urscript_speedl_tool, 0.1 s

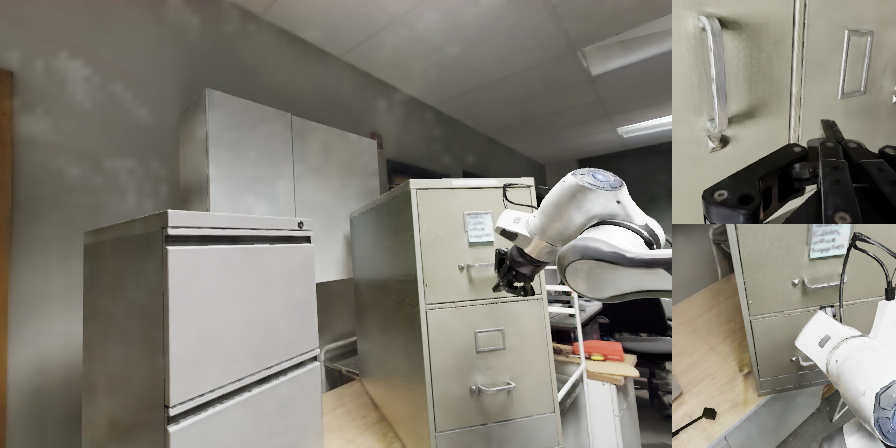R 382 108 790, -14 58 80, 12 81 -57, 0. Camera 591, 0 -8 100, 100 5 0

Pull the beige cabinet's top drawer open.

speedl(in_tool([0.083, -0.153, -0.085, 0.08, -0.03, 0.01]), a=5)
rq_move(137)
